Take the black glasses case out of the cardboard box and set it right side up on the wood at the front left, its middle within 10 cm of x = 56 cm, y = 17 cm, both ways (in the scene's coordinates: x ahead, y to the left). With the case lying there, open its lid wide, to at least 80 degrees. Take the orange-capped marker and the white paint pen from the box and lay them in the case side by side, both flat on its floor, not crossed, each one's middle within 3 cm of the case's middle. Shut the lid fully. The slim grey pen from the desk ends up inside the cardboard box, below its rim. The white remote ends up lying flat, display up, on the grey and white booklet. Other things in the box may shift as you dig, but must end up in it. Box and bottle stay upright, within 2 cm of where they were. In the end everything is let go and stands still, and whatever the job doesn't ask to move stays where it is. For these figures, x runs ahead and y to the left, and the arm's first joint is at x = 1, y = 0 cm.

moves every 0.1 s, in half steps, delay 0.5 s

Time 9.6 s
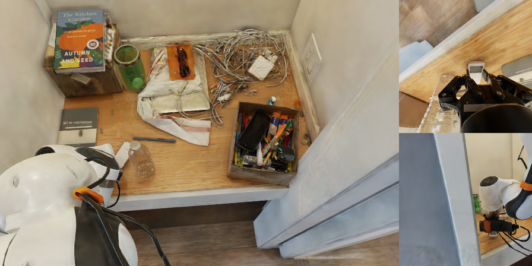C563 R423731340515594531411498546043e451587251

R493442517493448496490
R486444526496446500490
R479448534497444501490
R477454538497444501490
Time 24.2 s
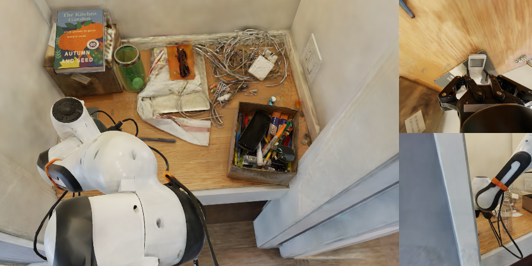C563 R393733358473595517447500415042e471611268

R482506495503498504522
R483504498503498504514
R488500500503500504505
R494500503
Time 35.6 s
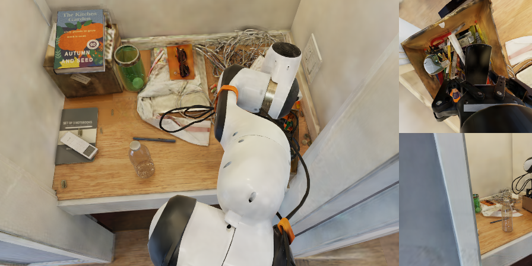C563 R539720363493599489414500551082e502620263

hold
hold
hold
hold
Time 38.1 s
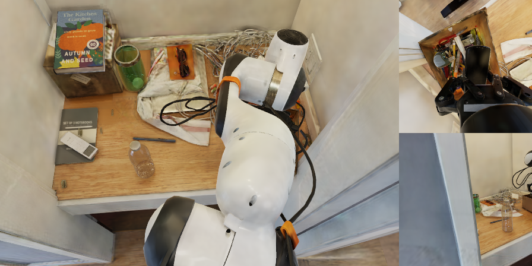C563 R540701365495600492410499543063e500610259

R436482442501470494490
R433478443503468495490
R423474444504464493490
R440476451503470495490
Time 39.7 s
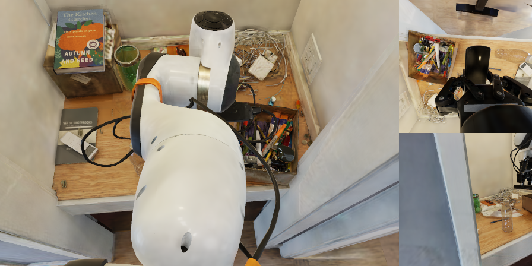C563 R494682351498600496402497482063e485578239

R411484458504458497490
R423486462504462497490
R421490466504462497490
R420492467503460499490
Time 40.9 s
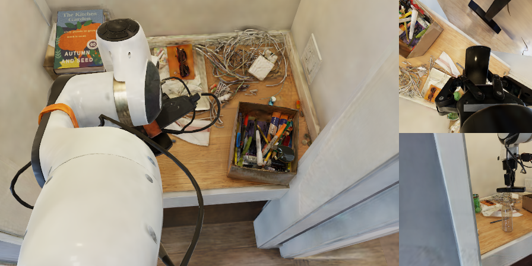C563 R458678342500600498423498436063e474571231

R422498476504458497490
R432498479504462497490
R429500479504460497490
R426502480504458497490
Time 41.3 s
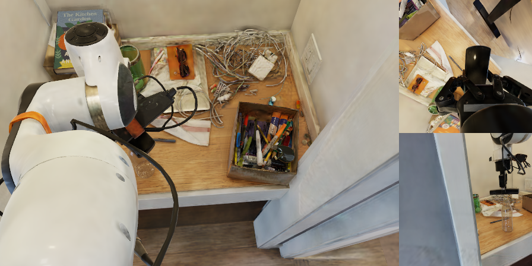C563 R443677340499600498438498422063e471570231

R434504482505462496490
R431516485505456496490
R430528487504450497490
R449526493504462497490
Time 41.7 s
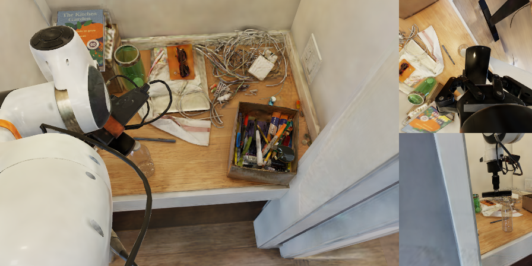C563 R432677338499600498451498413063e468570231

R455544496504468497490
R457560499504470497490
R468552501503476499490
R475568500503480499490
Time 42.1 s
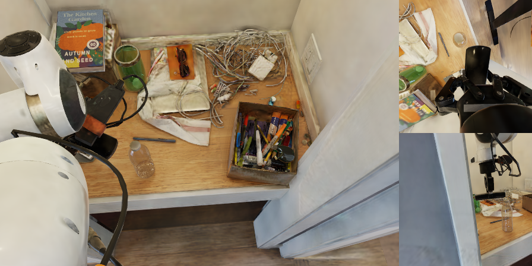C563 R419678334499600499472499404063e466571232

R485578503503484499490
R489592503504484497490
R493574501504488497490
R497578501504490497490
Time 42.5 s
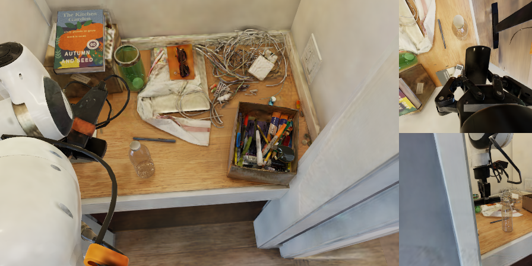C563 R413685333500600498483498401063e465573236

R503582504505490498490
R505592503505490498490
R506574501505492498490
R504578500504494497490
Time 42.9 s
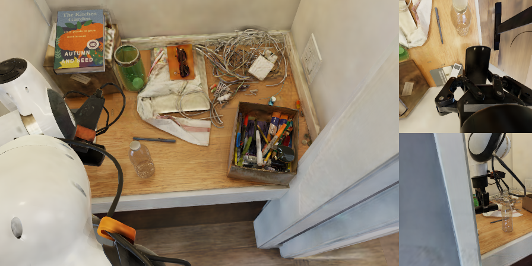C563 R410695333500600498489498401063e466577241

R504580502504492497490
R504590502505492498490
R502572501505494498490
R502572501505494498490
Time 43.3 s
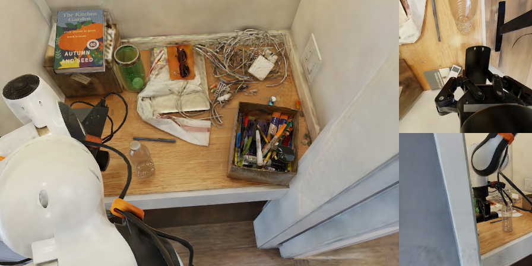C563 R411706333499600498492498400063e466581247

R502566501504494497490
R501560503505494498490
R500554504505494498490
R498542508505496498490
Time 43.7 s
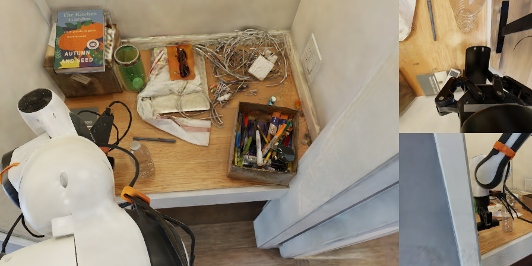C563 R411718333499600498495498400063e466586252

R498534508505498498490
R498528508505498498490
R498526508506498497490
R499524506505498496490
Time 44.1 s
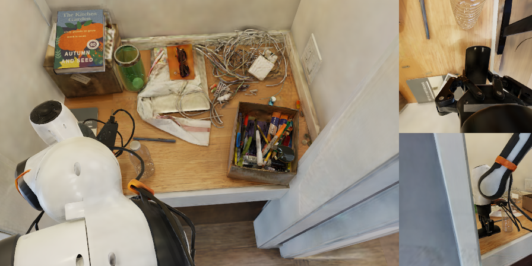C563 R412728332499600498498498400063e465591256

R499524506
R498524508
R498522508
R499518506
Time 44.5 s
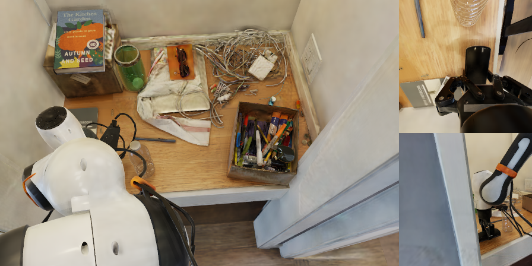C563 R412732332499600498499498400063e465593258

R499512506
R499506506
R501504507
R501502507505498498490
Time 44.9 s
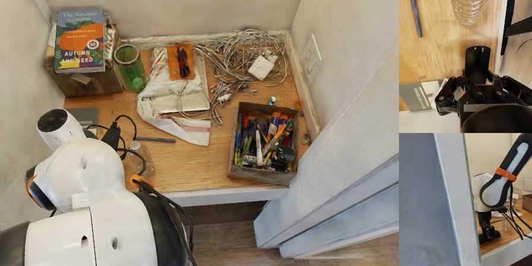C563 R412735333500600498499498400063e464595259

R500504504
hold
hold
hold
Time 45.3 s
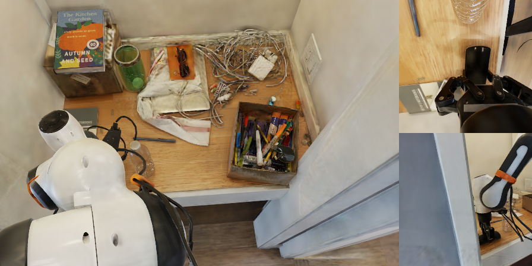C563 R412736333500600498499498400063e464596260

hold
hold
R502500496
R502500496
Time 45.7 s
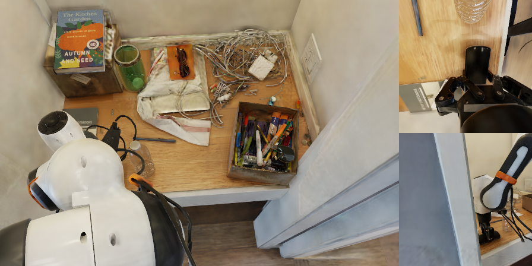C563 R411736334501600500499500400063e463596260

R502500496
R502500496
R502500496
R502500496
R502500496
R502500496
R502500496
R502500496
R502500496
R502500496
R502500496
R502500496
R502500496500500500514
R503500499500500500511
R503500499500500500511
R501498503500500500505
R498494508
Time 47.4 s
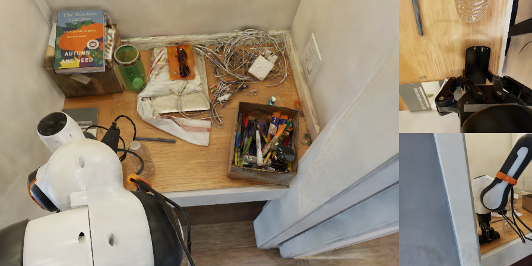C563 R411736334500600500500500400063e463596260

R497492510
R497492510
R497494510
R496496507
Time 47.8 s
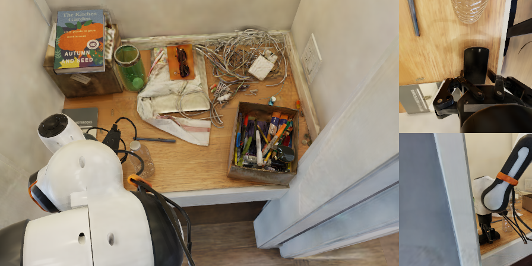C563 R412737332501600499500499400074e463596260

R498498504
hold
R496492500
R493484501
R493484501
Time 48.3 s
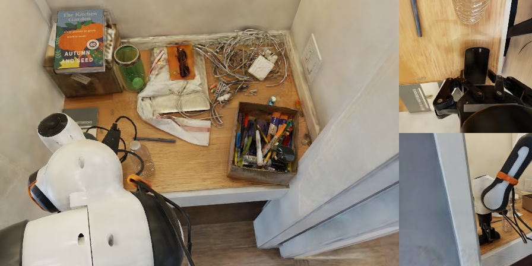C563 R412736333501600500499500400074e463595260

R495486497
R498492495
R499496493
R500498491
R500498491
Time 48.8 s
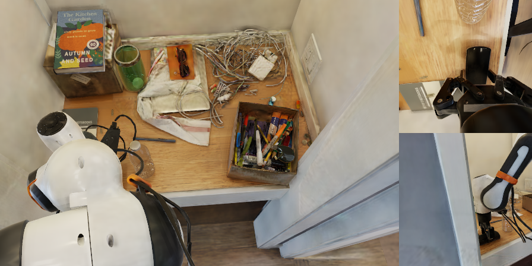C563 R411735334500600501500501400074e463595259

R500498491
R501498494
R500498496
hold
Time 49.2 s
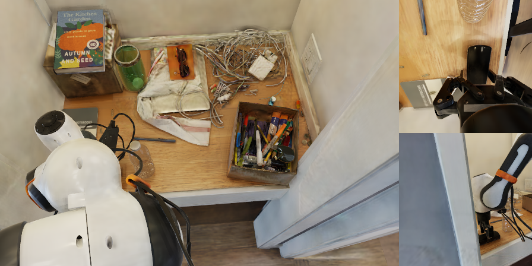C563 R411734335500600502500502400074e463595259

hold
hold
hold
hold
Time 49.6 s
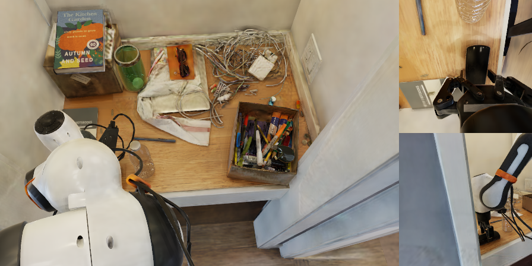C563 R411734334501600500499500400074e463595259

hold
R500498500
R500498500500498500460
R500498500500498500460
R500500500500500500460
R500500500500500500460
R500500500500500500460
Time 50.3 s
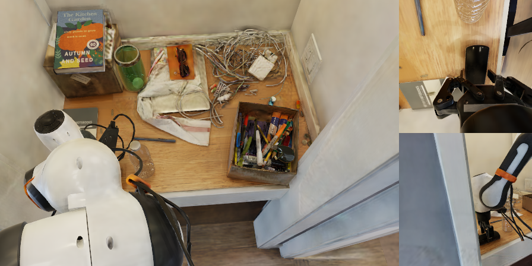C563 R411734334501600500499500400074e463595259

R500500500500500500460
hold
hold
hold
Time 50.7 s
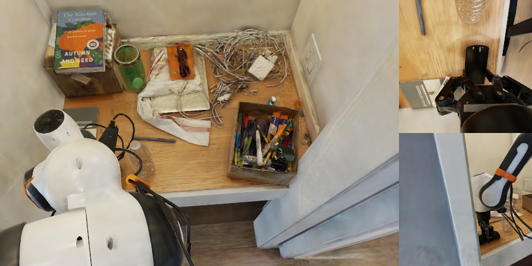C563 R411734334501600500500500400062e463594259

hold
R500498500509500500490
R500494500516500500490
R500490500528500499490
R504488500538502498490
R505486496541502500490
R503482490541502500490
R502482488536502501490
R501484487533502502490
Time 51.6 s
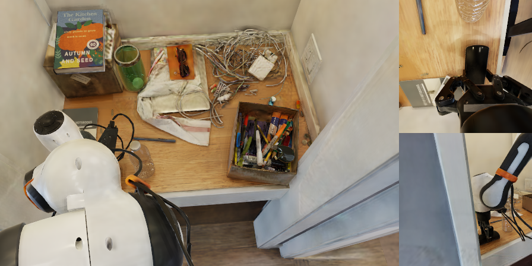C563 R410733334500600506500506400062e462593257

R500484488529502502490
R497486489528502504490
R495488488526500503490
R493490487523500504490
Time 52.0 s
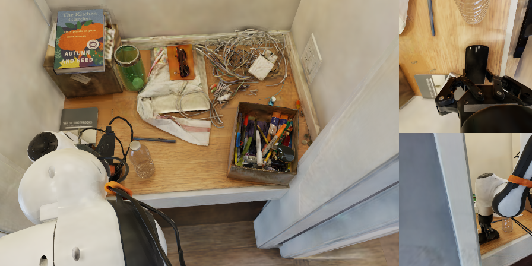C563 R411732335501597525501525403062e456589253

R492492486519500503490
R491494488516500504490
R490498492516500504490
R490502497516500504490
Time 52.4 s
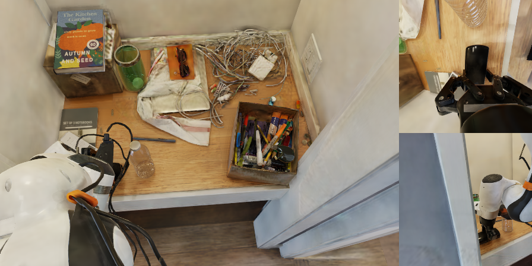C563 R412730335502593537500537407062e448587249

R493508501516498504490
R495510504514500503490
R495508504514500503490
R495504502515500501490
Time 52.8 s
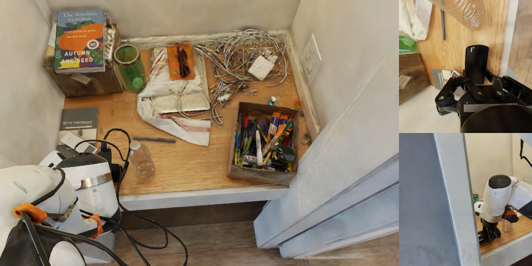C563 R412728333502588547500547412062e439586245

R496500498517500502490
R497496494519500503490
R500494488521500503490
R502494483523498504490
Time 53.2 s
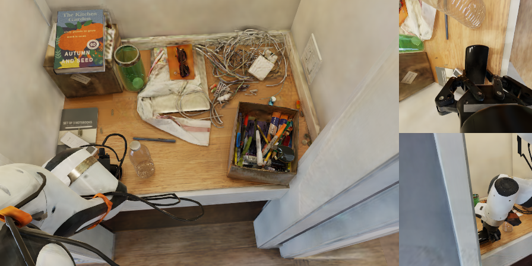C563 R411728333502584555500555416062e438586245

R503492481526498503490
R503492479526498503490
R503492479526498503490
R503492479525498505490
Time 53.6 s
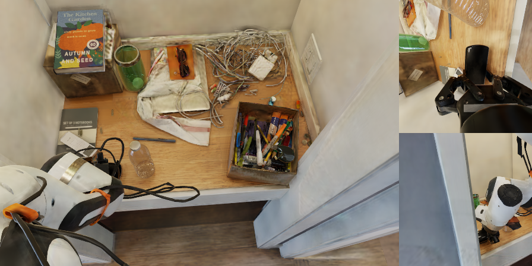C563 R410728334502577564500564423062e439586244

R501492478523498504490
R500494479520498504490
R497494480513496505490
R493496483507496504490
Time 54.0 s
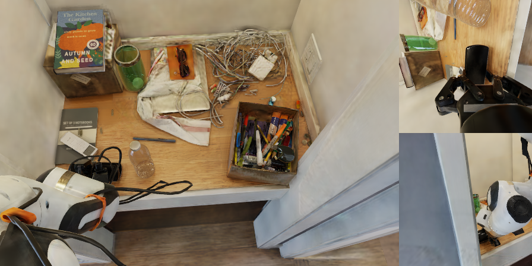C563 R411727334502568573501573432062e439585243

R494498485503496504490
R493498487500496504490
R493500487500496504490
R495500488
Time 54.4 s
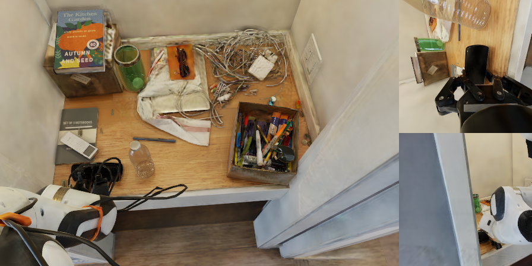C563 R412727333503560580500580440062e438584242

R496500491
R498500495
hold
hold
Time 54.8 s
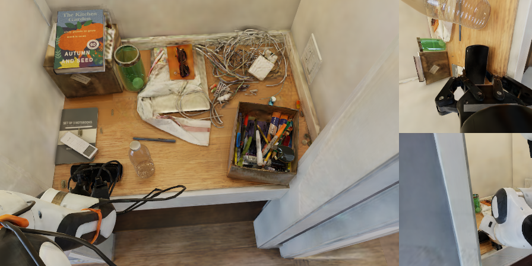C563 R411726332502559581500581441062e438584242

hold
hold
R501502503500500500518
R501502503500500500518
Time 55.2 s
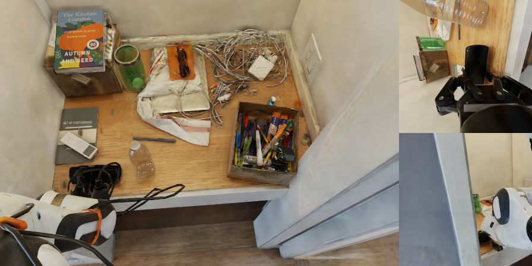C563 R411726331500559581500581441062e438583241

R501502503500500500518
R501502503500500500511
hold
hold
hold
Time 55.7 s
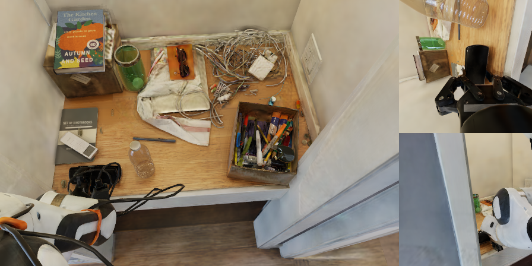C563 R411726331500559581500581441073e438583241

hold
hold
hold
hold
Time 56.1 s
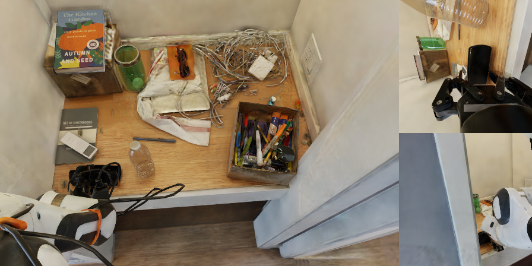C563 R411726331500559581500581441080e438583241

hold
R501504503491500500500
R501508503482500499500
R500510504475500500500
R502510505471500498500
R502510505470500497500
R501512503468500496500
R497514501467500498500
R495516502467498498500
R493518501467498498500
R493520501467498498500
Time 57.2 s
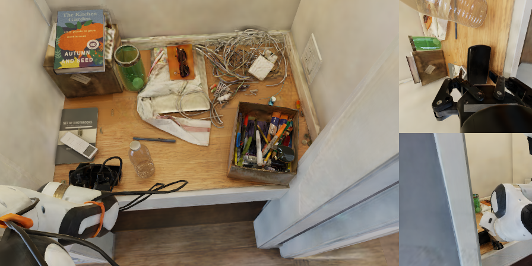C563 R411727331500569573499573431080e440583242

R491520500469498499500
R487520499469496499500
R481518497470494500500
R480516496474494502500
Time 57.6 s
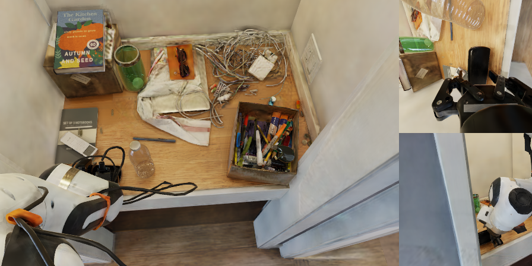C563 R412727331501578563499563422080e441584243

R482510483477492501500
R491502466478494499500
R496490452477494501500
R505474450477496501500
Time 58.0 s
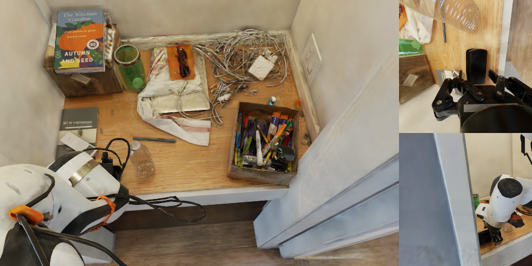C563 R413729330502587549497549413080e440586245

R506462451475496500500
R509458450476496498500
R507462449476496498500
R504466447475496500500
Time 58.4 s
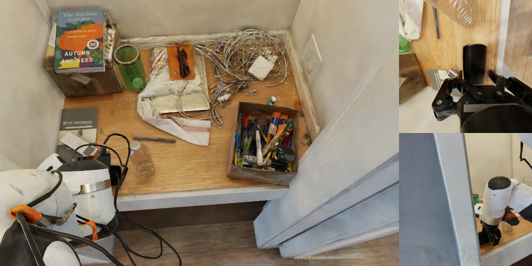C563 R410731328501593538498538407080e442585245

R503474449478496499500
R502478451479496500500
R503478454482496499500
R502476458484496500500
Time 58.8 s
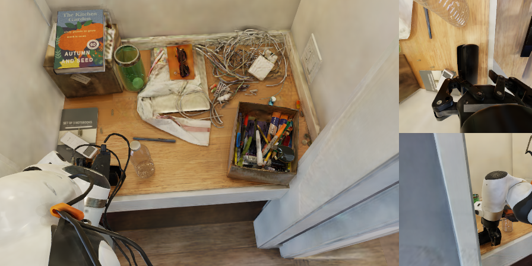C563 R410728323501596528498528404080e451582245

R502456471481496501500
R502434483477496501500
R502416492475496500500
R499406502475496500500
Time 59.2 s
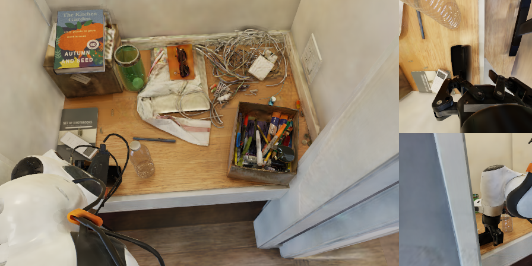C563 R411725317501598517498517402080e457578242

R495428502483496502500
R491454500489496503500
R491480495494496503500
R490492492494496503500
